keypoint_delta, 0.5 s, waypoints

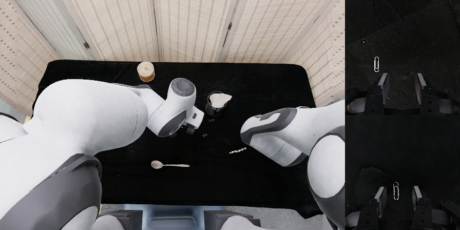R 376 818 215, 0 100 0, 15 0 -99, 34. L 4 780 285, -6 100 -1, -42 -4 -91, 34. Camera 849, -1 91 41, 100 1 0

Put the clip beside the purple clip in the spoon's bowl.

R500500500499500505501500496 L514525523509503501519499506
